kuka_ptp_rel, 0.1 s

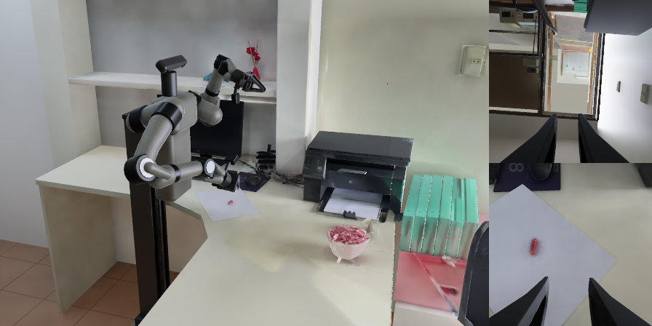R joints -20 62 -71 -145 15 30 -12, 222 65 134, 8 79 -61, 99 -11 -1, 34. L joints 30 65 121 -143 12 -66 -73, 273 254 498, 92 -1 -38, -1 100 -5, 18. Camera 899 -1577 884, -34 88 -34, 93 36 0

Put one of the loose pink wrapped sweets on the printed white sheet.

R: PTP_REL {A1 -0.26, A2 -0.29, A3 0.03, A4 -0.09, A5 0.36, A6 0.41, A7 0.21}
R: GRIP(35.2)
L: GRIP(17.3)
